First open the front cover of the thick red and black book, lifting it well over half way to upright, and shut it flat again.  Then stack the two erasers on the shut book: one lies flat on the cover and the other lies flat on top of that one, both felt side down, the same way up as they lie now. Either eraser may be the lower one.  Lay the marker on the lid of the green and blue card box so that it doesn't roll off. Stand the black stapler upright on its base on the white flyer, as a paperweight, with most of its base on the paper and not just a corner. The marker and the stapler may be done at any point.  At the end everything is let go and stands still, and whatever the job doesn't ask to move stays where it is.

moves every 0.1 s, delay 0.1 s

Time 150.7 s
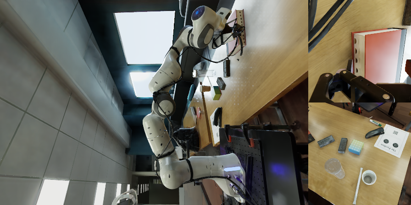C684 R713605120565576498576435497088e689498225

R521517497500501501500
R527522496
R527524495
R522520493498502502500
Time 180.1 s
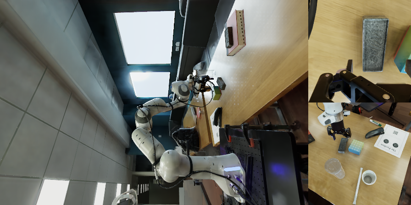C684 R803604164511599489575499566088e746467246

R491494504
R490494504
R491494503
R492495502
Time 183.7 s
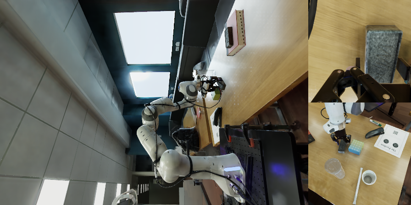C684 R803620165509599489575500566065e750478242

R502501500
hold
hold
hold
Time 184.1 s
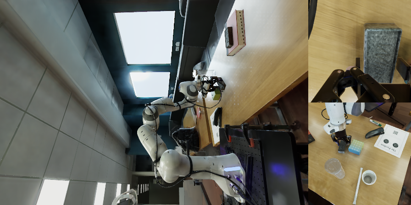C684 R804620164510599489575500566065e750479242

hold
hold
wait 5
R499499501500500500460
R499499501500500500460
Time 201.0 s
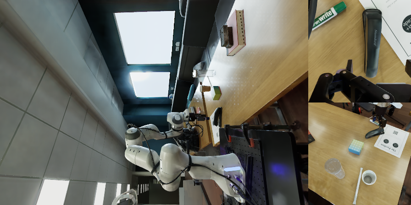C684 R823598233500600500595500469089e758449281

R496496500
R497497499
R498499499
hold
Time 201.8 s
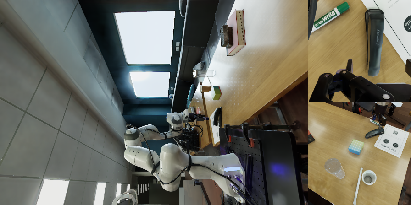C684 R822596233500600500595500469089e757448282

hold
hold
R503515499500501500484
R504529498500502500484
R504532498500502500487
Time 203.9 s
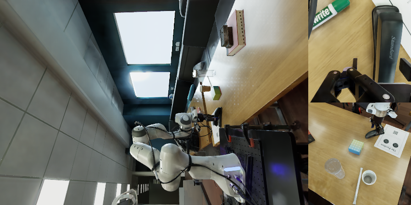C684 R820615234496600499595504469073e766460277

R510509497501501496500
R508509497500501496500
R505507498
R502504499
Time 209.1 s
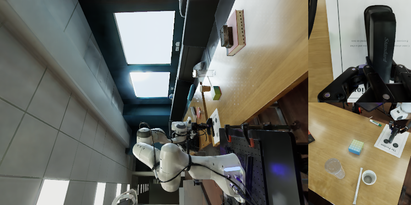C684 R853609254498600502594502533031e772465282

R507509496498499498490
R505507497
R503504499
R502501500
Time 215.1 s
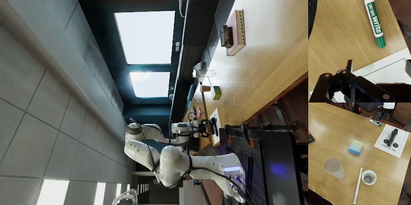C684 R818606256499600500512500599089e754449273

R473491506500485499500
R477491506500487499500
R480491504500488499500
R481492504500489499500
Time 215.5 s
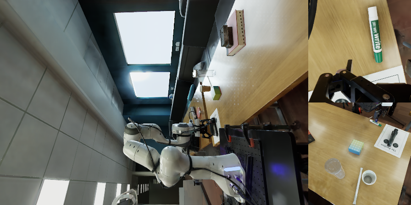C684 R810607258499600500496500600089e750447272

R481492503500490499500
R482492503500491499500
R483492502500491499500
R483492502500491499500
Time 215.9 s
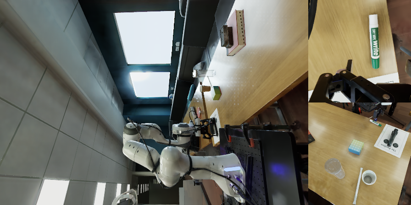C684 R806607259499600500488500599089e749446272

R485492502500492499500
R488492501500494499500
R491492501500495499500
R493492501500496499500
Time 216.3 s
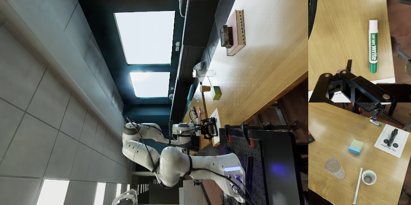C684 R804607259499600500483499598089e748446272

R494491501500497498500
R494491501500497498500
R494492500
R495494500
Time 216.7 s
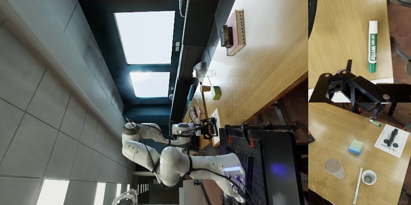C684 R803606259500600500480500598089e747445272

R497497500
hold
hold
R502502500
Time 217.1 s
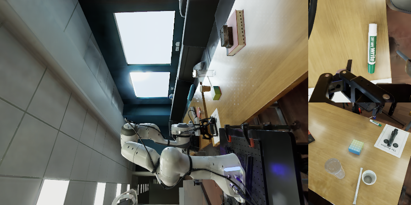C684 R801605259500600500479500598089e745443272

R502502500
R502502500
R502502500
R502502500
R502502500
R502502500
R502502500
R501514499500501500468
R501525498500501500468
R500526498500500501471
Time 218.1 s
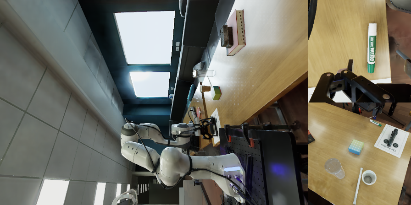C684 R802605259501600500479500598086e745444272

R501530497499500501481
R502528496499501501492
R503527496
R503522496
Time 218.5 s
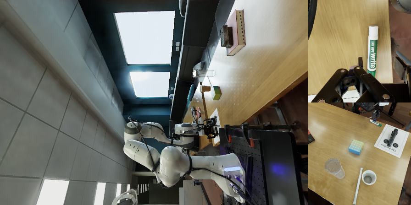C684 R801611259501600501479499598056e750448270

R503519496
R503516496
R502515496
R502514496
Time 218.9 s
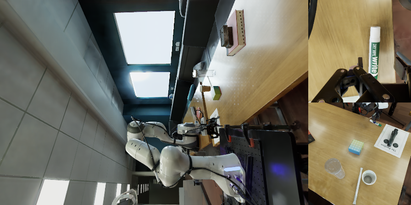C684 R801617259501600502479499598057e755452269

R502514496
R502514496
R502512496
R501509496
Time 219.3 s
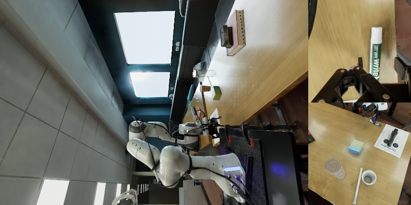C684 R801619259501600502479499598057e757454269

R501507496
R501505496
R501504496
R501504497
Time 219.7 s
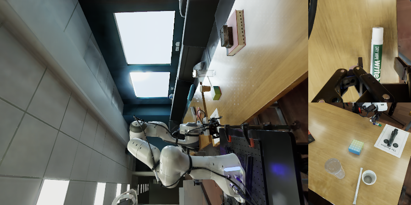C684 R801621259501600501479499598057e758456268

R501504498
R501503499
hold
hold
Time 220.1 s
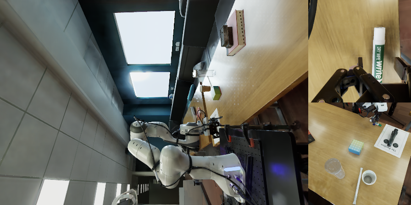C684 R801622259500600500480500598057e759456269

hold
hold
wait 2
R499499500500499500460
R499499500500499500460
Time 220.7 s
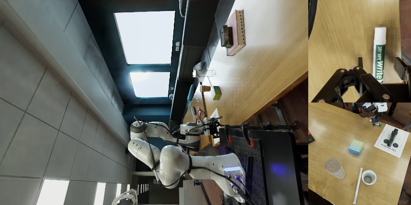C684 R802622258500600500480500598056e759457269

R499499500500500500460
R499499500500500500460
R499499500500500500467
R499499500500500500477
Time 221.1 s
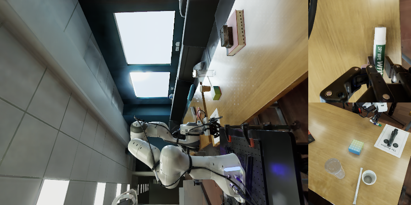C684 R802622258500600500480500598023e759457269

R499498500500500500483
R499498500500500500483
R500484500500503500483
R500469500500506500490
R500460497500513500490
R497456496501519501490
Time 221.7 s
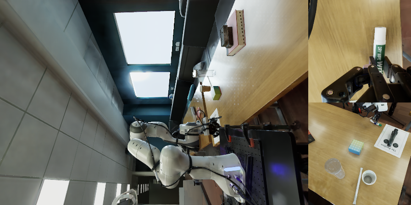C684 R803619258502600499482501598018e757455269

R496459485501522502490
R498464475501524503490
R497472476501520503490
R501478471502517503490
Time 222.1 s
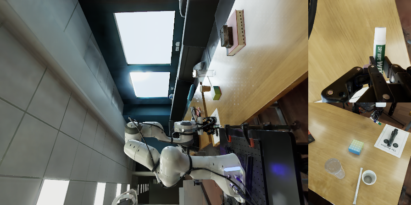C684 R805609251503600498503501600018e750448270

R505483468502515503490
R509485463502515503490
R508489472502512502490
R510490471503513502490
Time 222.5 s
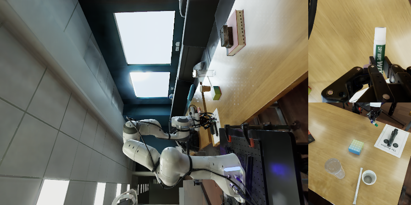C684 R806605241502600498516502599018e747447268

R511492470503515502490
R513492466504517502490
R515494462504519502490
R516496460504519502490
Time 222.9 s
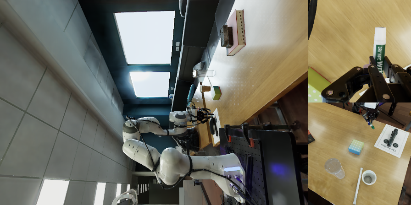C684 R809601229502600497531503595018e745447266

R517497461504519502490
R517498460504519502490
R516499459504520502490
R516499459504520501490
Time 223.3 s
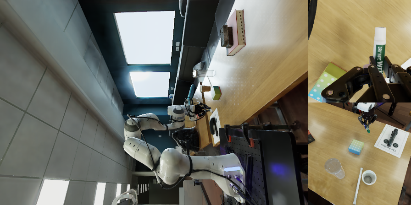C684 R813598215501600496548502588018e746450263

R516499459504519501490
R516499459505518501490
R517499458505517501490
R514502471505512501490
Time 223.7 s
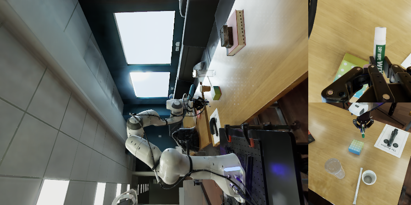C684 R817596203501600496561502579018e747453260

R514503471505512501490
R515504470505514501490
R516503466505515501490
R514504474504512501490
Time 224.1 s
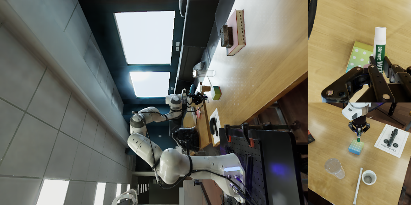C684 R820594191501600496572502569018e749458256

R513508478504514501490
R512511483505516501490
R511512485505516501490
R510511490505512501490
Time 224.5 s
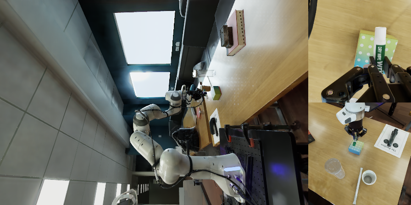C684 R822594182501600496581502559018e751463253

R509513497504510501490
R508515503504509501490
R506516506504508501490
R506515507504507501490
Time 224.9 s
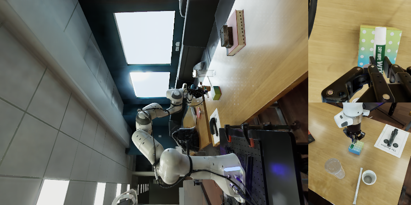C684 R823597179500600496586502551018e753467251

R505515506504506500490
R505514505504506500490
R505514504504506500490
R506511504503505500490
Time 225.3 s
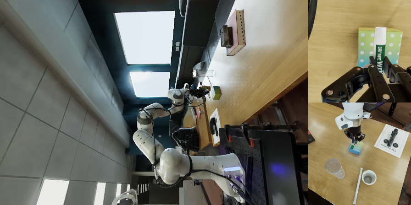C684 R823600179500600497589502546018e754469251

R506509504503504500490
R506506505503503500490
R506505505503502499490
R506504505503502499490
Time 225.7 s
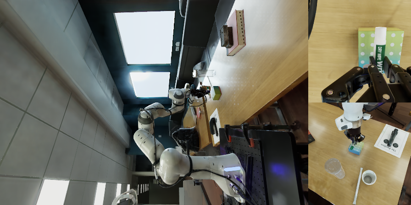C684 R823602179499600497590502544018e754470250

R506505505503502500490
R504504504
R502503504
R500502503
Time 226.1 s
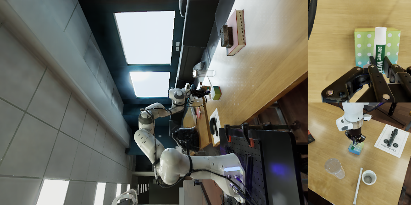C684 R825602180500600499591500542018e755471250

hold
hold
hold
hold
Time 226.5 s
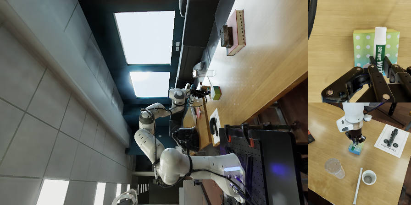C684 R825603180499600500591501542018e755472250

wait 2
R500504501
R500507501500498499490
R500510501
R501512500
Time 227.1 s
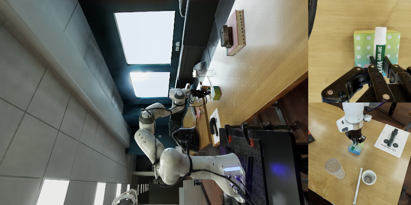C684 R825604180499600500591501542018e756472250

R502512499
R504512498
R505511497499497498490
R505508496498497498490
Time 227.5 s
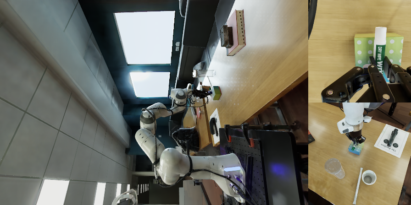C684 R824606181498600501591501542018e756473250

R505505496498498498490
R505503496498498498490
R505502496498498498490
R505501496498498498490
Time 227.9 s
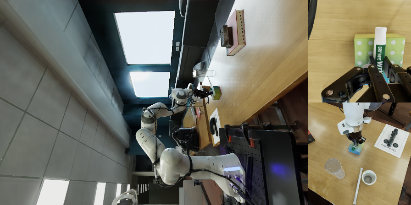C684 R824608181498600502590501543018e756475249

R505502497498498498490
R504502497
R503502498
hold
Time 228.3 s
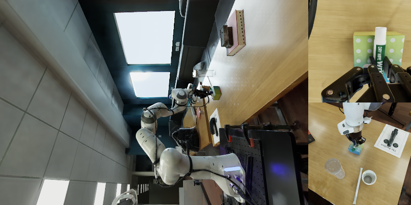C684 R825608180499600500590501544018e756475249

hold
hold
hold
R500500501500500500540
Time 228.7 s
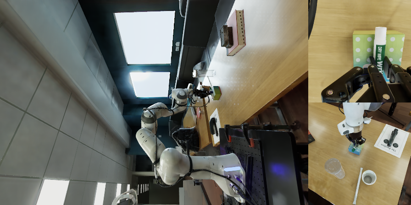C684 R825608180500600500590500544018e757475249

R500500501500500500540
R499500501500500500540
R499499500500500500540
R498493500500500500540
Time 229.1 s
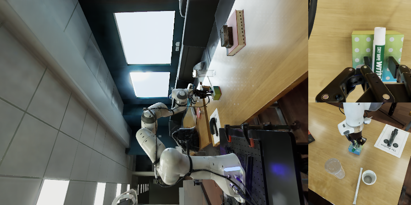C684 R826608180500600500589500545043e757475249

R498488500500500500540
R498471500500501500531
R498454501500501500522
R497441502501501501512
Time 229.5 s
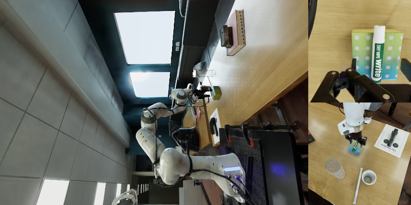C684 R826607180500600499589500545076e757475249

R493434506
R490450510503501502500
R488468512503501502500
R486485514503501502500
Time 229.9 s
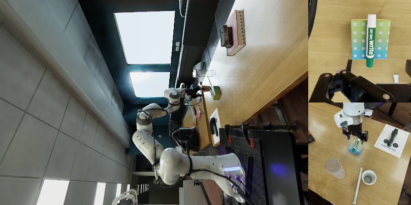C684 R829592177502600497589500545089e754468252

R486495514504501503500
R487497513504501502500
R491494509503501502500
R494493505
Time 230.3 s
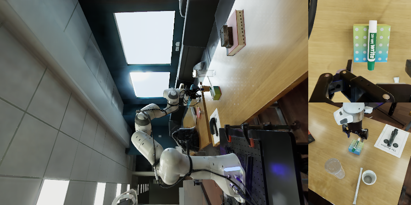C684 R826590179500600499589500545089e753465253

R497493503
R500496502
hold
R501502500
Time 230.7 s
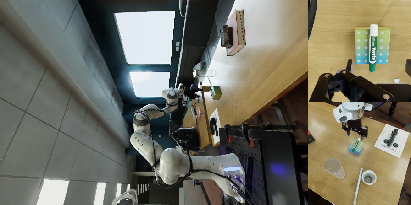C684 R825588181499600500589500545089e752463254

R501503499
R501502498
R502502498
R502502498
R502502498
R502502498
R502502498
R502501498
R502501498
R502501498
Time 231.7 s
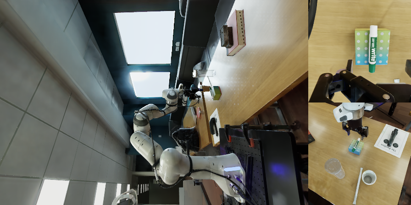C684 R825588181499600501590500544089e752463254

R502501498
R502501498
R502501498
R502501498
R502501498
R502500498
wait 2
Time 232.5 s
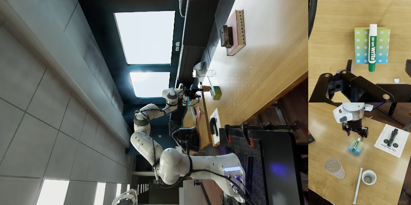C684 R825588180499600500590500544089e752464253

done
